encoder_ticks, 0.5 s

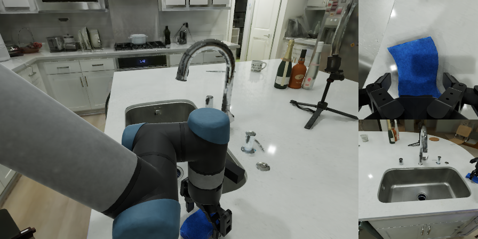R joints -231 -59 105 -136 -90 -37, 475 -374 24, 0 0 -100, -25 -97 0, 85. Camera 201 -511 487, 70 52 -49, 59 -81 -2
-579,1376,3244,501,1022,1632,85

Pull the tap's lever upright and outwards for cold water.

-564,1315,3199,606,1022,1647,25
